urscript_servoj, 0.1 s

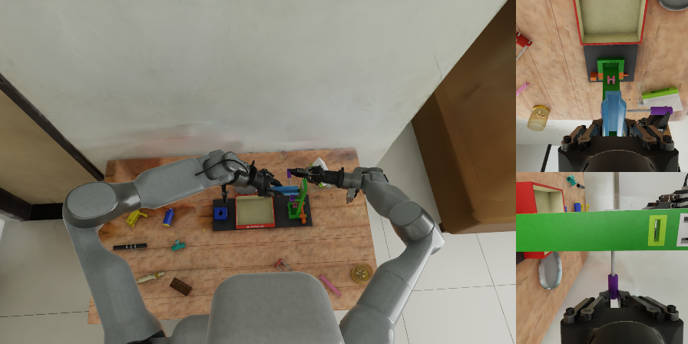R joints 19 48 -111 50 -38 43 75, 588 -163 176, 24 97 -8, 1 9 100, 13. L joints 138 66 -90 -88 103 -18 -30, 492 -120 220, 1 -66 -75, 100 2 -1, 30. Camera 48 -18 1272, 44 -2 -90, -4 -100 0
servoj([0.3336, 0.8302, -1.9438, 0.8659, -0.6561, 0.7486, 1.3161]) # right
rq_move(217) # right
servoj([2.4095, 1.1490, -1.5763, -1.5390, 1.7899, -0.3160, -0.5313]) # left
rq_move(170) # left

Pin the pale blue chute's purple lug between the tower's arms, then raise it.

rq_move(255) # right
servoj([2.4195, 1.1456, -1.5734, -1.5440, 1.7991, -0.3003, -0.5173]) # left
rq_move(255) # left
